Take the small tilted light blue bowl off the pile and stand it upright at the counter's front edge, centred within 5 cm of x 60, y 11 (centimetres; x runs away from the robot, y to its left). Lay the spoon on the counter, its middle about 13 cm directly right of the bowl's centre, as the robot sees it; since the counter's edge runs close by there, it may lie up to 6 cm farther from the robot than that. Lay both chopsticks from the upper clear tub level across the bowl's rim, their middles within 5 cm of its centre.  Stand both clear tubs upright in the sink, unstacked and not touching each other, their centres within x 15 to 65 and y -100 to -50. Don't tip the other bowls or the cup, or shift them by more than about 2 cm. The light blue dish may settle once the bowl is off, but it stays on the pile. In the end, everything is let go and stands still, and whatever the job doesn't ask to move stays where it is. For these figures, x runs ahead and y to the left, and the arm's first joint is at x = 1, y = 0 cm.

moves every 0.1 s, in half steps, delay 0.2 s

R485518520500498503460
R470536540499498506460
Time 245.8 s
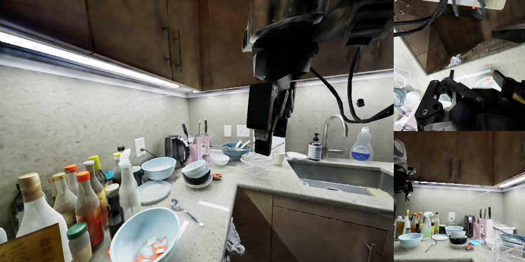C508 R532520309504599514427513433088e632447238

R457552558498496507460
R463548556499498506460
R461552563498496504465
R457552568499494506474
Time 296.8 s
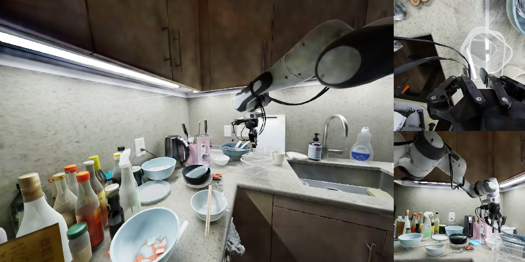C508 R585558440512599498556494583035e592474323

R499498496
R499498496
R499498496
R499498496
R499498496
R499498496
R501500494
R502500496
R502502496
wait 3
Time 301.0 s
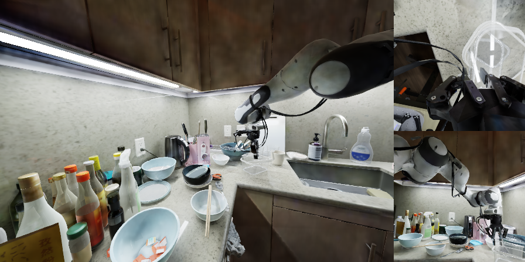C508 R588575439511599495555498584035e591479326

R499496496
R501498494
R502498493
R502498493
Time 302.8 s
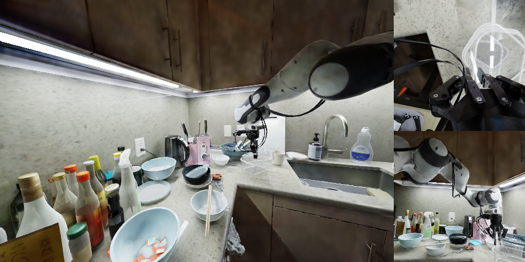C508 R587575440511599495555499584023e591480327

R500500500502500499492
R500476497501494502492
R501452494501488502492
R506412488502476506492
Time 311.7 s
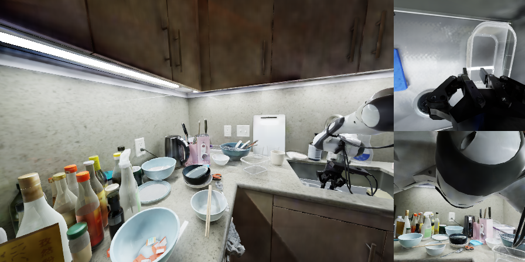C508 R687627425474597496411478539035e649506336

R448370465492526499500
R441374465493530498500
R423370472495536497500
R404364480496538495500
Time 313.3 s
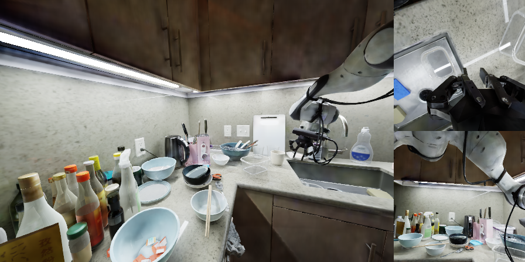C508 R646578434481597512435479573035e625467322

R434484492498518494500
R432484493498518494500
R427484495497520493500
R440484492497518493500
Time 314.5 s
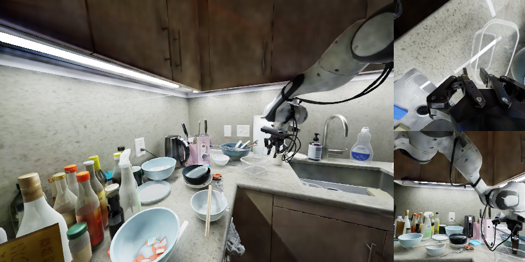C508 R611575441485597517451478584035e611465320

R479486494498512491500
R485488494498510491500
R491488495498510491500
R492488496498508491500
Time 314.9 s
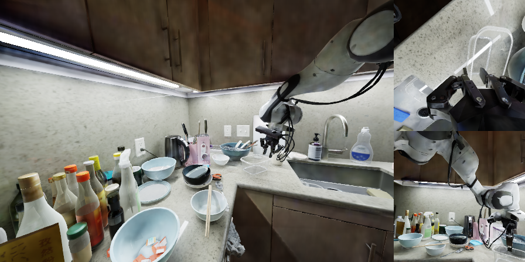C508 R605574441487597518454478586035e608465320

R493488498499508493500
R492488499498508494500
R496488498498508494500
R500490497497506493500
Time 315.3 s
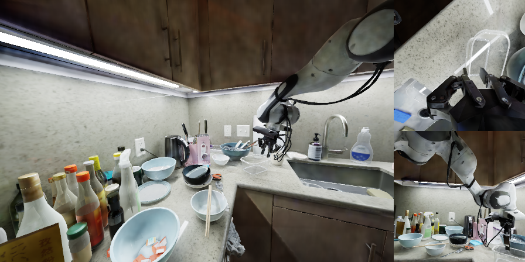C508 R602574442488598518456478587035e607465319

R506492495497504493500
R509494495497504493500
R509494495497504493500
R509494495497504493500
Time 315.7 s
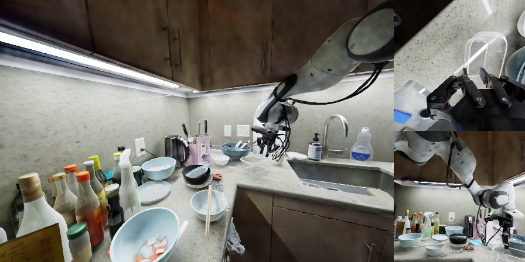C508 R601573442488597519457478587035e606465319

R505494493498504494500
R502496493
R501496494
R502498493
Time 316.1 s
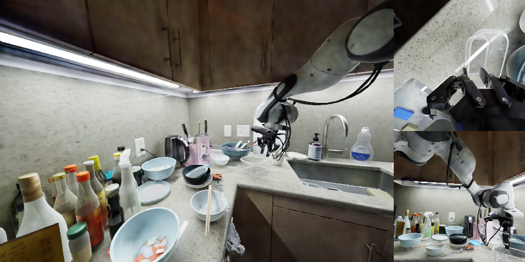C508 R602573442491598519457479588035e606465319

R502498493
R501498494
R499496496
R497498497
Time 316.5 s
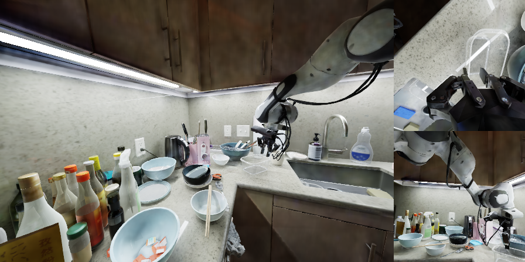C508 R602573442492598518458480589035e605465319

hold
hold
hold
hold
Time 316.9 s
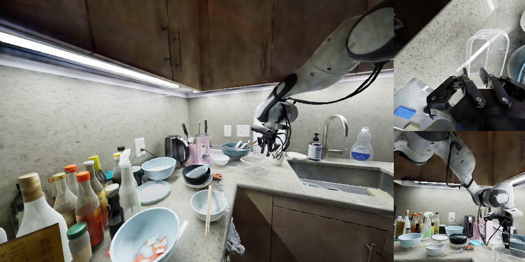C508 R602572442492598518458480589035e605465319

R497530503
R495552507
R493556508
R493564516
R493560523
R494552528507502502500
R495546529507502502500
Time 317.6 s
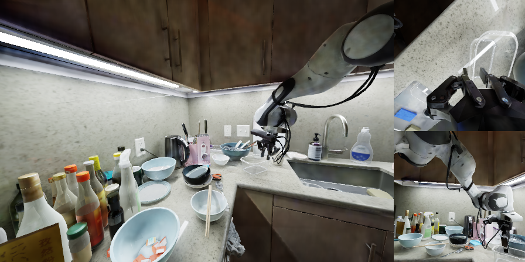C508 R601579440492599515458483589035e605467321

R494540531507502505500
R494536531507502505500
R494526531507502505500
R495526532507502505500
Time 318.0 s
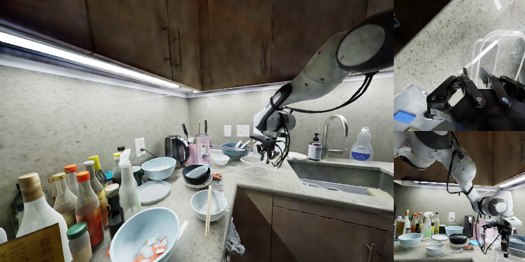C508 R601584440493599515457484589035e604469322

R495526532507504505500
R494526533508504507500
R492526532508504507500
R494526531508504507500
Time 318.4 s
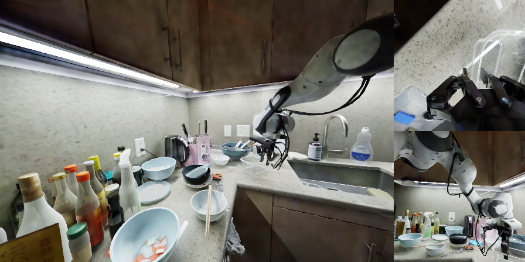C508 R601587440494599515457484589035e604471324

R494522531507502505500
R495518529507502505500
R495514529507502505500
R497512528508502507500
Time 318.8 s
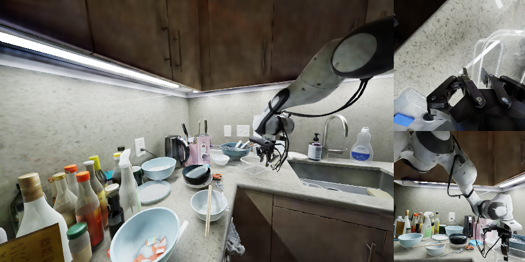C508 R601588441494599515457484589035e603472324

R496512527508502507500
R496512527507502505500
R498512523505502503500
R498510517
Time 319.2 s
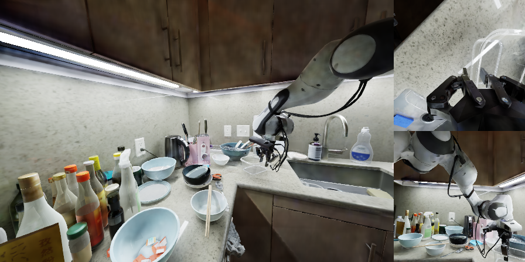C508 R600589442493598516458482589035e603472325

R499506511
R498500504
hold
R500494497
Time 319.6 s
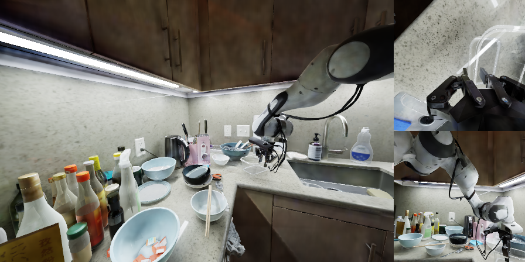C508 R600591444492598518460480589035e603474327

R500496497
R501498494
R501498494
R501498494
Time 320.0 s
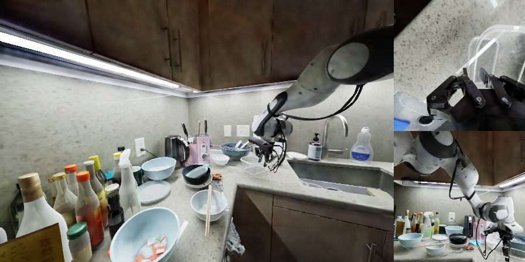C508 R600591445492598518459480589035e603474327

R501498494
R501498494
R501498494
R501498494
R501498494
R501498494
R501498494
R501498494
R501498494
R501498494
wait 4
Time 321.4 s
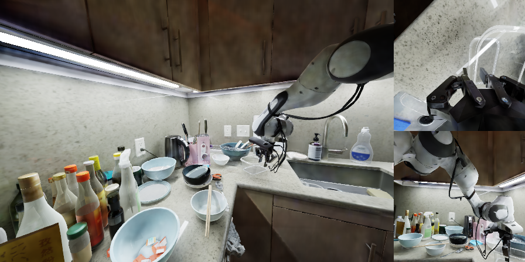C508 R600590444492598518459480589035e604474326

hold
R498502501500500500465
R498502501500500500465
R498502501500500500467
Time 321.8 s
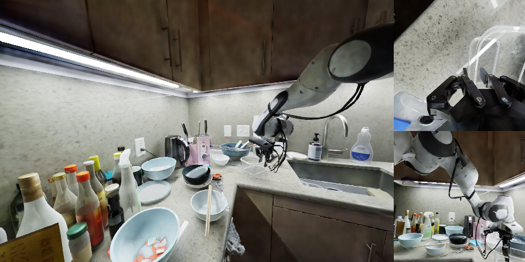C508 R600590444492598518459480589035e604474326

R498502501500500500476
R498502501500500500486
R498502501500500500492
R505482493500496500492
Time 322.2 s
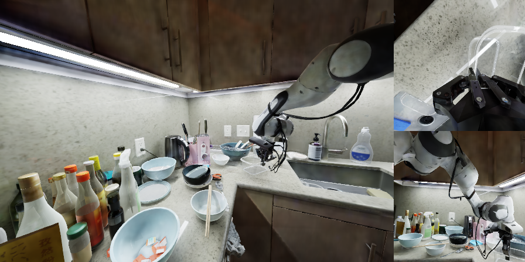C508 R600590444492598518459480589007e604474326

R513462484500494500492
R536432465500488500492
R559402449500482500492
R584414445498480501492
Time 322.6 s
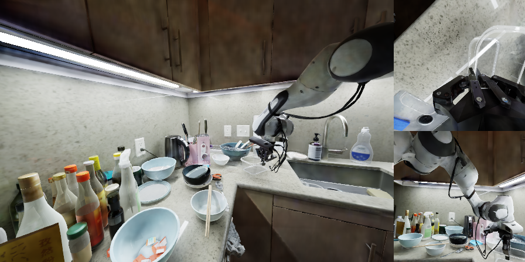C508 R600589444491598518457480588007e604472325

R598434444498482501492
R604462447497482500492
R575484460497488500492
R569494467498488501492
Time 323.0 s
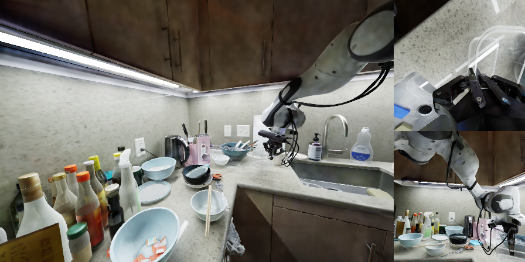C508 R609579439490598518450479584007e609465320

R568496473500486500492
R578496473501484502492
R563492480500488503492
R569490480500488503492
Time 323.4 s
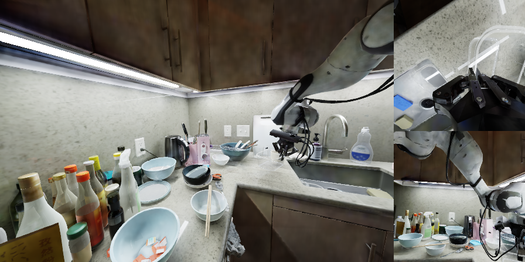C508 R622578434490598516444481581007e613462317

R572488478500488503492
R581488476500486503492
R563490480501488504492
R568490479501488504492
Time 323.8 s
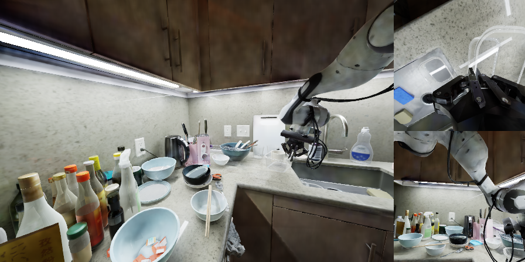C508 R635579430489598515438481576007e618462317

R570490479501486504492
R579490477500486503492
R563490482501488502492
R569488483501488502492
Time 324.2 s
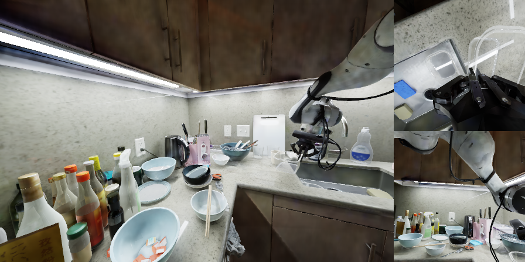C508 R645579427487598515434481573007e622461316

R571488483503488503492
R580490481501486504492
R567490487500490503492
R572488488500488503492
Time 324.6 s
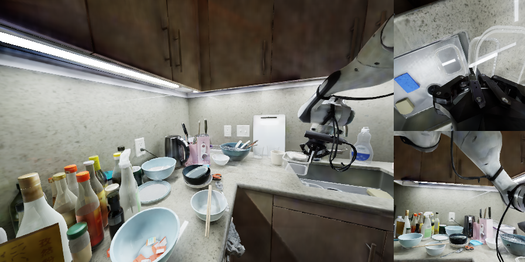C508 R656580423487598514429481568008e626461316

R576490492501486502492
R586492492501484502492
R573494498501488502492
R578498498500490503492
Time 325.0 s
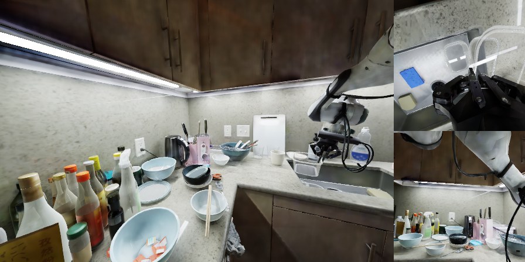C508 R668579418485598512424481563008e630461315

R583500497500488503492
R593502497500486503492
R578504501501488502492
R584504502501488502492
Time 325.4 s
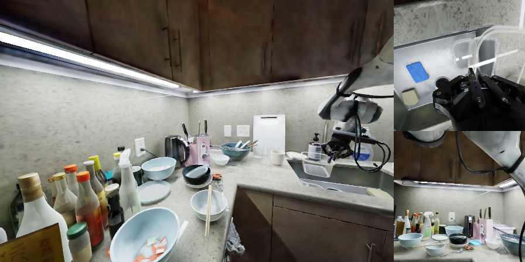C508 R678579415484598511421480558008e634462314

R587504499500488500492
R596504497500486500492
R581502501500490500492
R586510498498488501492
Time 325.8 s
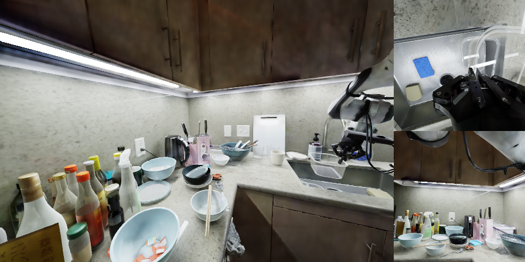C508 R690579412483598511417480552008e639464315

R588516498498488501492
R599522495500486500492
R582520500500490500492
R580536500500490500492
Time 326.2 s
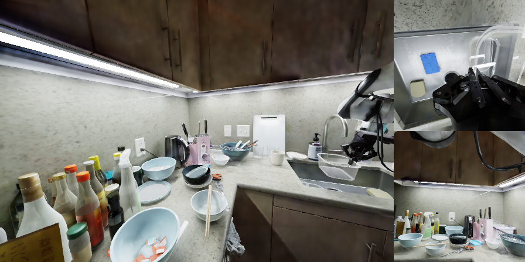C508 R700580409482598510414479547008e644467316

R574550502498490501492
R575564501498490501492
R562554507500492500492
R552564510
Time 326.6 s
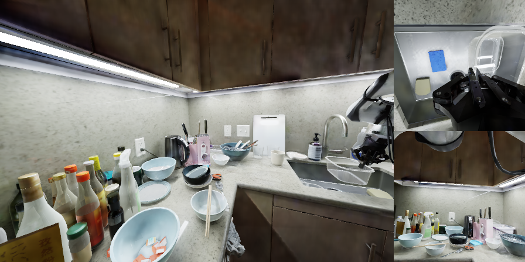C508 R711585406482598509412480542008e649472318

R541574513
R538586515503496500492
R535570518
R534578519
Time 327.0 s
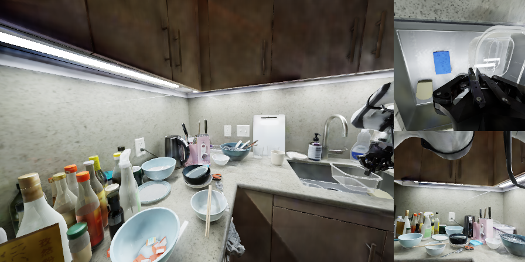C508 R716593404481598507411480540008e653477320

R532584520
R529592520
R529598520
R528594519
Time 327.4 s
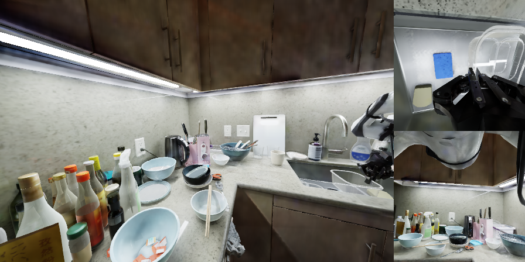C508 R717606403480598506410479538008e657485323

R529576520
R528562521
R528550521
R525540521505502496492
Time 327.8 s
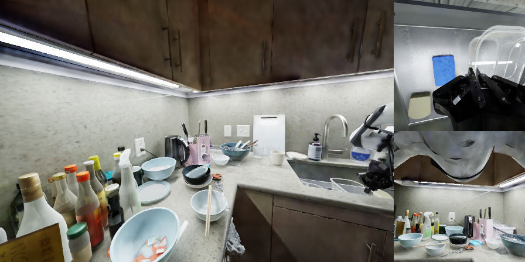C508 R718618403480598506410479538008e659492326

R524536520
R524532520
R522530518
R522522518
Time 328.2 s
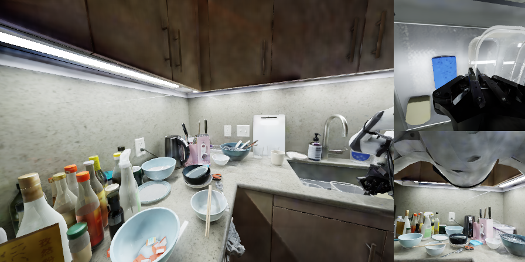C508 R718624403480598506410479538008e660496327

R524522517
R524522517
R521518516
R521520516
